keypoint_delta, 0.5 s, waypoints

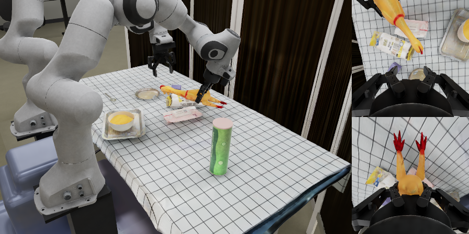R 116 601 1188, -35 93 12, -43 -4 -90, 63. L -62 545 1344, 10 99 -12, -88 3 -47, 78. Camera 700, 0 51 86, 100 0 0

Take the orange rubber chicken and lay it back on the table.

R530505469456499404541499469 L557559550471502541499503486
